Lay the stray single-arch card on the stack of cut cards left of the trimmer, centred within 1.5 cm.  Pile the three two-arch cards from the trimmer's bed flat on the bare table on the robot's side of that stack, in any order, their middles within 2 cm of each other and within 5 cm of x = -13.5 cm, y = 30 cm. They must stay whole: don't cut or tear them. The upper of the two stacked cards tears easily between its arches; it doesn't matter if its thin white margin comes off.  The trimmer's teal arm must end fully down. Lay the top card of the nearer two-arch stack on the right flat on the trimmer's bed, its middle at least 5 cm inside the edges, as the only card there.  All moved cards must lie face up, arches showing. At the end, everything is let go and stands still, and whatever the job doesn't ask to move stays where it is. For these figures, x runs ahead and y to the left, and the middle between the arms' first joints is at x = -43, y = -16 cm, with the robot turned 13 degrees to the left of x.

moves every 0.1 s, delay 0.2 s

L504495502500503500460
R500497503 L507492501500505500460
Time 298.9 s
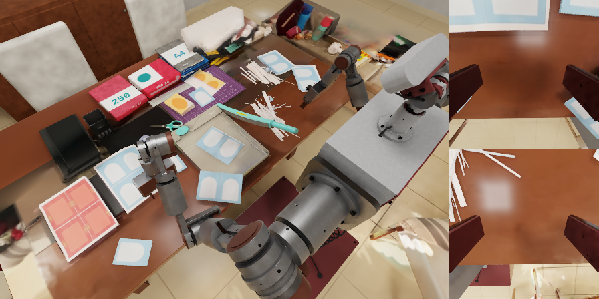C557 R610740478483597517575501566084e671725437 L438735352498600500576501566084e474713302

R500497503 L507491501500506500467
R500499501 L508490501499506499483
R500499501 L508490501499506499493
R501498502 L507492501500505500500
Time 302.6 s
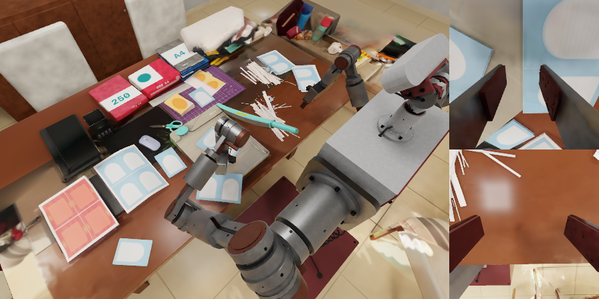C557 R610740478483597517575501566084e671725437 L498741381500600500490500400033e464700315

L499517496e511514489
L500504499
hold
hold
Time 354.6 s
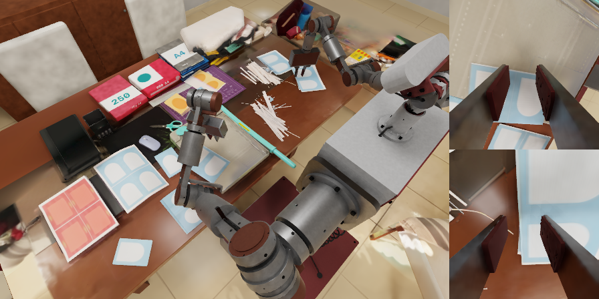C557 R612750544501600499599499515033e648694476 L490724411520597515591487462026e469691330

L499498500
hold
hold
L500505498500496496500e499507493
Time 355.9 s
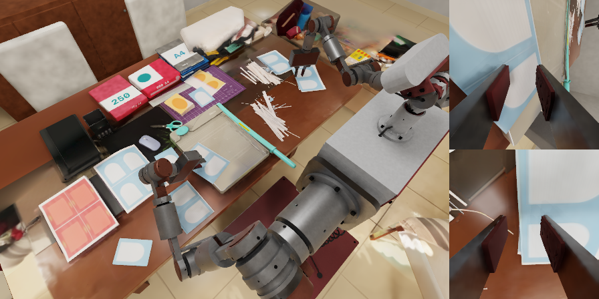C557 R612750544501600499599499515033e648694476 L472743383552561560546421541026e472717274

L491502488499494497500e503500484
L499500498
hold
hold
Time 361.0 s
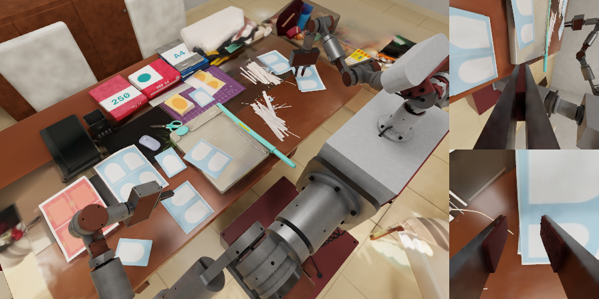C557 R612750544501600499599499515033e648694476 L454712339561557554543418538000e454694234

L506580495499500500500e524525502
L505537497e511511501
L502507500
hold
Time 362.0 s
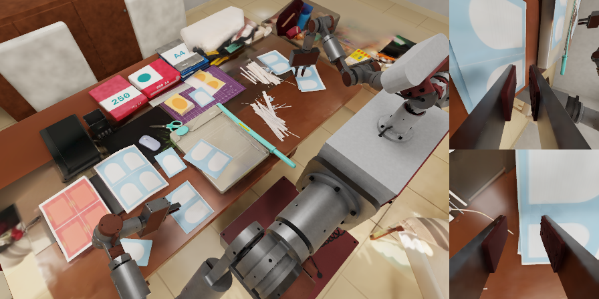C557 R612750544501600499599499515033e648694476 L454743337561557554543418538026e461702235

L498510498498500502500
L497513498496500504500
L497515497496500504500
L497514497496500505500
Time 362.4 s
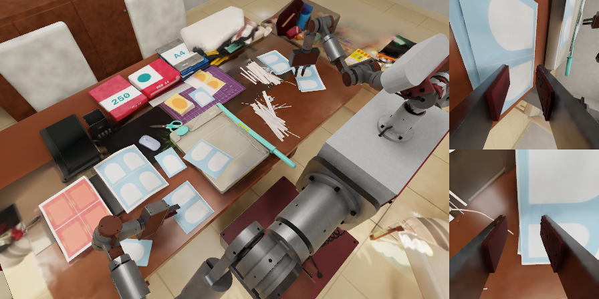C557 R612750544501600499599499515033e648694476 L453748336560561553545420540026e461702236

L497513498496500505500
L498508498497500503500
L495502495
L492500493
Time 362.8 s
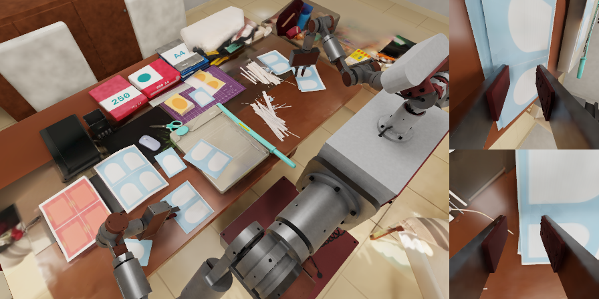C557 R612750544501600499599499515033e648694476 L452753336556567549550425544026e461702235

L491500492
L492500493
L493500494
L494495494499504504500
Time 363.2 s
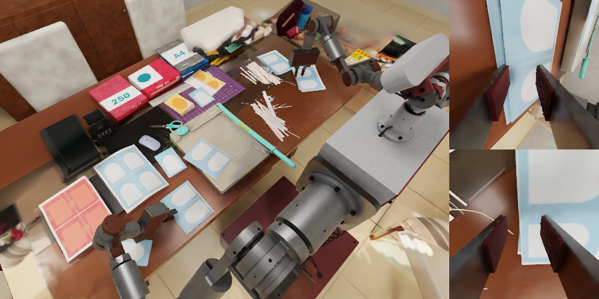C557 R612750544501600499599499515033e648694476 L448754333555567549550426545026e460700235

L494490494498507508500
L494489495497508509500
L494489495497508509500
L493488495497508509500
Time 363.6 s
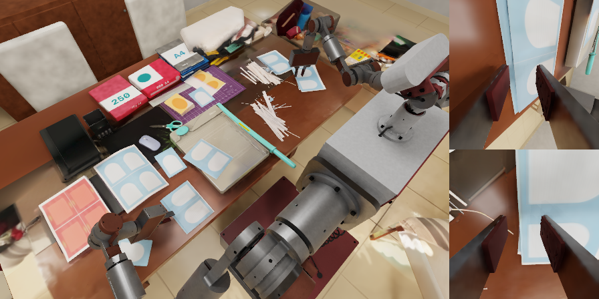C557 R612750544501600499599499515033e648694476 L446751330553573543559432542026e457697234

L493488495497508509500
L496493498498504505500
hold
hold
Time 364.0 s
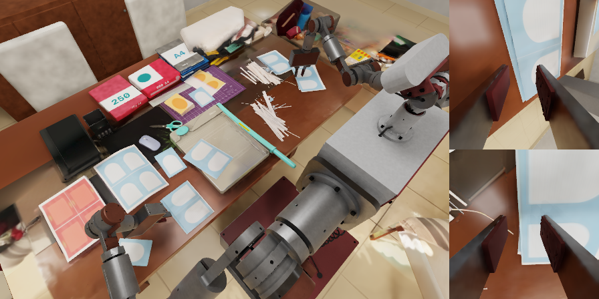C557 R612750544501600499599499515033e648694476 L444746328548580535571440538026e453693235

hold
L505503505500502500500e500504506
L517508522500508501500e500513525
L532510546501515503500e499522551
L543505568502522507500e499524575
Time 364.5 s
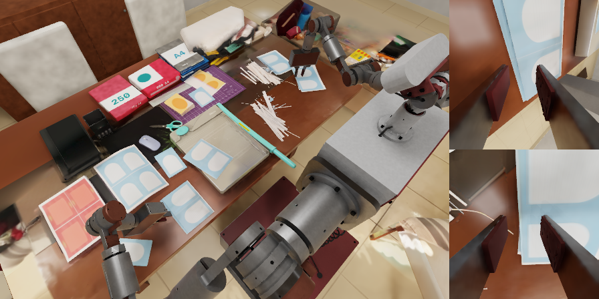C557 R612750544501600499599499515033e648694476 L447748332550581532573441536026e452695243

L550494583503527512500e500518595
L551479592505530517500e503507606
L545467588506529520500e505492605
L540458581507526521500e508482597
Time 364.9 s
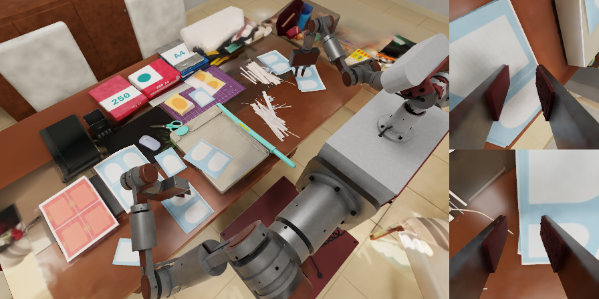C557 R612750544501600499599499515033e648694476 L466747364544588516589455503026e452701275

L531460564507520519500e510478576
L521473538505512512500e508485545
L507488515502505505500e503493518
L501498503
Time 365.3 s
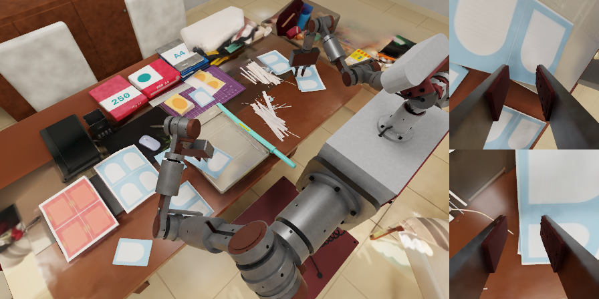C557 R612750544501600499599499515033e648694476 L480732391525596514594480472026e454696306

hold
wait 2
L504504507500501501500e503500506
L513515523500506503500e511498520
L525526541501512506500e520496535
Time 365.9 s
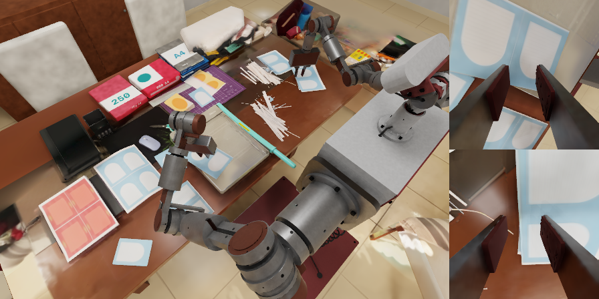C557 R612750544501600499599499515033e648694476 L480733392523596513594481471026e457694312

L531531551502515509500e527493544
L531530551502517511500e530491544
L525524543502516511500e528490538
L515513527502510507500e517493522
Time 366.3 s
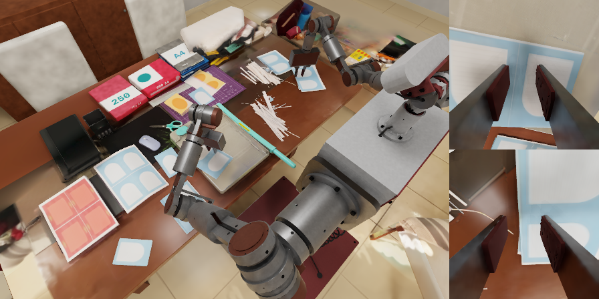C557 R612750544501600499599499515033e648694476 L491745411513599510587493451026e464692324

L506504512501503503500e507497509
L501500502
hold
hold
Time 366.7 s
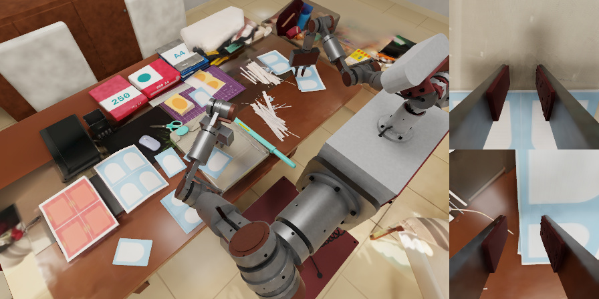C557 R612750544501600499599499515033e648694476 L495749418508599511582500443026e470690333

hold
L500505500500500500515
L500510500500500500515
L498506497500500500505e509513495
L496502493e509515493
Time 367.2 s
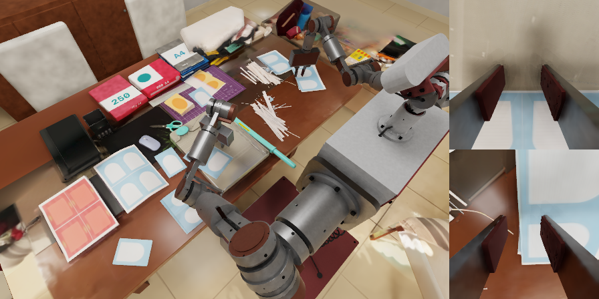C557 R612750544501600499599499515033e648694476 L495750419508599512583500444042e471691332

L493501490
L493500489
L493500490
L493500490e502510491
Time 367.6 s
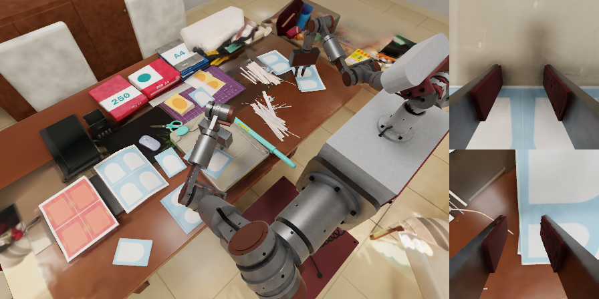C557 R612750544501600499599499515033e648694476 L492750416507599512582501443042e472695329

L492501489e503512490
L494501490
L498494496
L500489501
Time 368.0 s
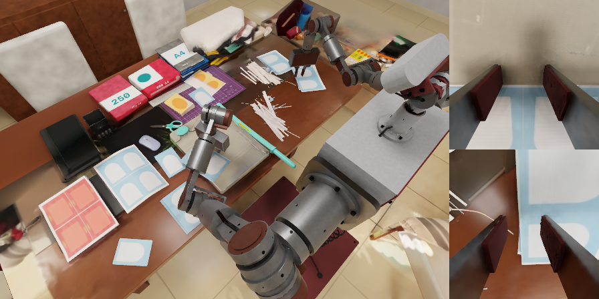C557 R612750544501600499599499515033e648694476 L490750412508599512582500443042e472697326

L501492502
L500491500500496496500
L500487499500491493500e503504498
L500487499501490493500e502504497
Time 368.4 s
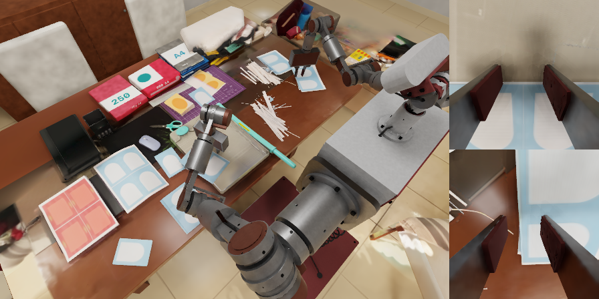C557 R612750544501600499599499515033e648694476 L489747411510599511584498445042e471697326

L501488499501491492500
L500487499500490492500
L500488499500491493500
L500494500500496496500
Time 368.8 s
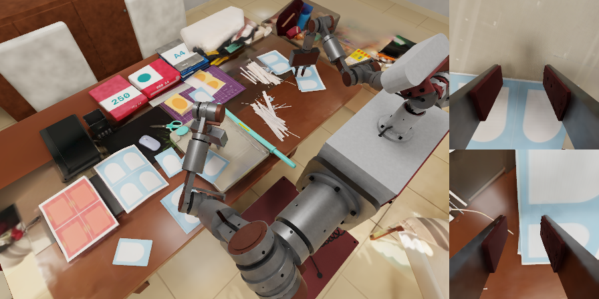C557 R612750544501600499599499515033e648694476 L489741411519597515590489459042e472698325

hold
hold
hold
hold
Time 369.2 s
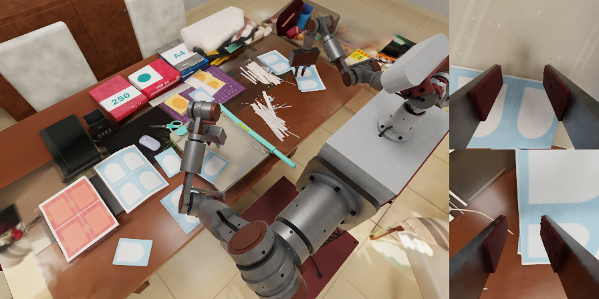C557 R612750544501600499599499515033e648694476 L489739411522596516591486462042e471700322

L499501495500495496500e499506492
L493501483500482485500e495517472
L483500469501470476500e493528450
L472496460501465473500e494531438
L470493461500468476500e497525442
L478494473500479485500e498515461
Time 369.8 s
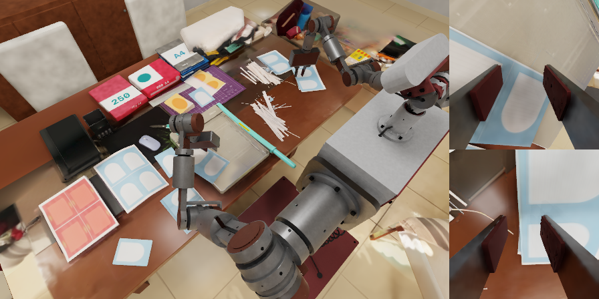C557 R612750544501600499599499515033e648694476 L483738400542586529590457498042e470707310

L490498489500492495500e499505483
L499500497
hold
hold
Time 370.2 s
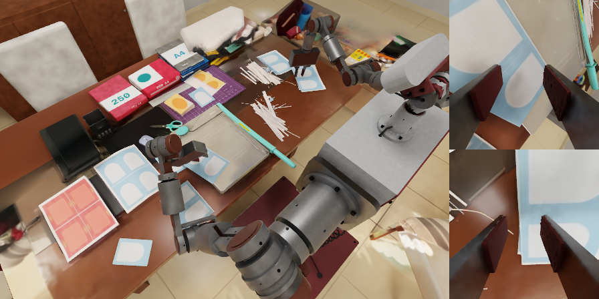C557 R612750544501600499599499515033e648694476 L477736393546581537583446515042e469712295

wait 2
L498503497501497496500e500503491
L494511488501487489500e500509468
L487518476500476481500e501514441
L480518468500471477500e503512426
L473514464500470477500e505507422
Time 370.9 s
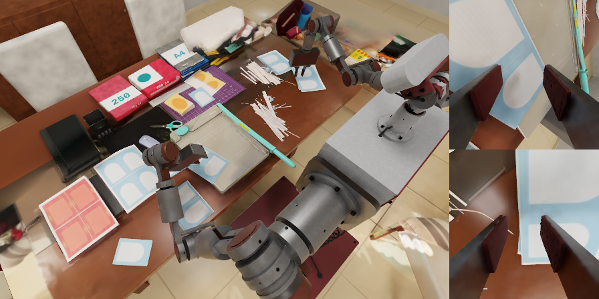C557 R612750544501600499599499515033e648694476 L475740389550572548569433528042e470714284

L473507466500474481500e505501433
L482503477500483488500e504498456
L493502490500494495500e502499482
L499501498
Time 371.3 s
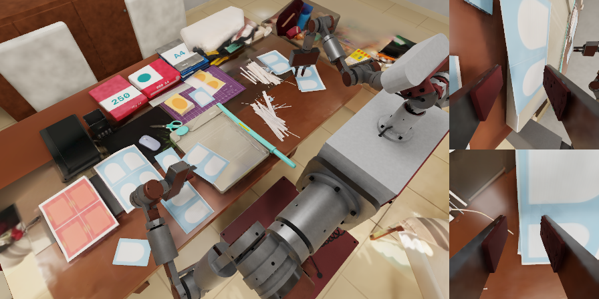C557 R612750544501600499599499515033e648694476 L465743376547558567534419547042e471717260

hold
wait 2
L503505508e496498501
L511515526e484492505
L516524534e477487507
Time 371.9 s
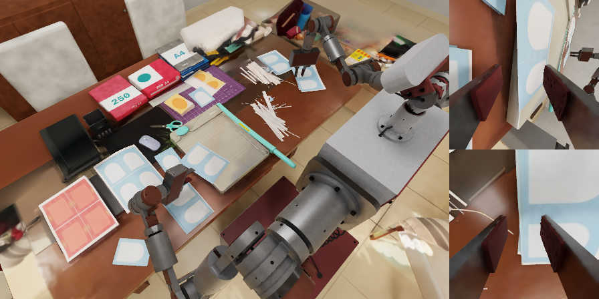C557 R612750544501600499599499515033e648694476 L466744376547557567532418547042e470716257

L512521524e482489505
L505510509e492495502
L500502502
hold
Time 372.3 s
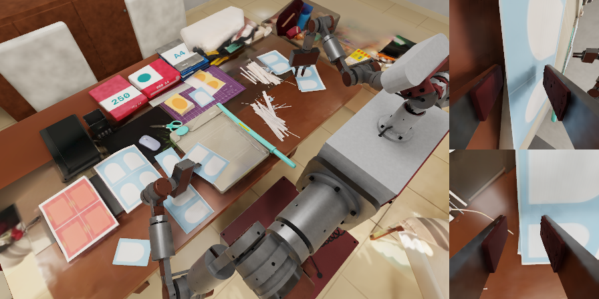C557 R612750544501600499599499515033e648694476 L471752387548557567532418547041e464713260

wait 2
L501494502
L502489504
L501490504
L500490502
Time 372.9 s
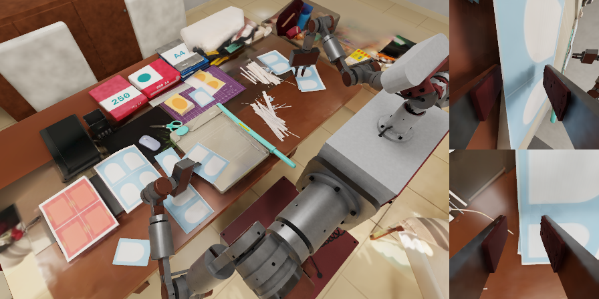C557 R612750544501600499599499515033e648694476 L471750388547557567532418547042e464712260

L501487501
L501486501
L500490501
L501490502
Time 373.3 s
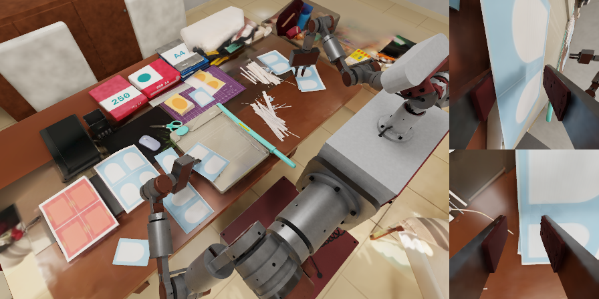C557 R612750544501600499599499515033e648694476 L471744389547557568532418547042e462711261

L502488503
L502487503
L502489502
L502489503
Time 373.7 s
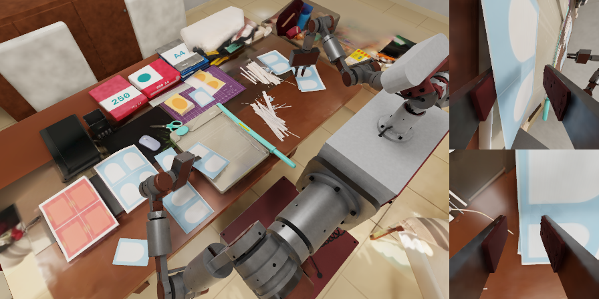C557 R612750544501600499599499515033e648694476 L472740390547557568532418547042e461710262

L503488505
L503487505
L503489504
L502494502
